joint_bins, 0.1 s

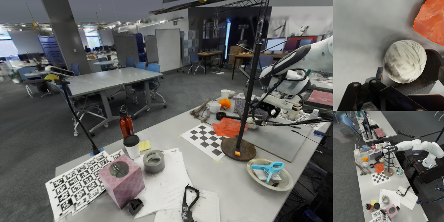R joints -8 59 -35 -81 62 135 5, 657 -401 89, 32 5 -95, 91 27 32, 87. Camera 428 477 542, 71 -54 -45, -63 -77 -7

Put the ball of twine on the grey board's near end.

127 133 128 133 129 129 129 254
